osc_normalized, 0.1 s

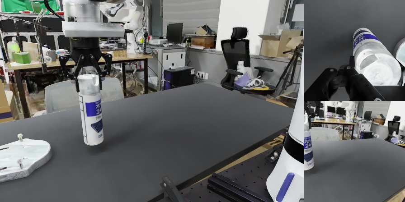R 437 336 220, 1 2 -100, 0 100 2, 58. Camera -128 437 383, 82 -45 -35, -48 -88 0

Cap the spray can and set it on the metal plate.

[0.064, 0.165, -0.001, 0.000, 0.000, 0.000, 0.58]
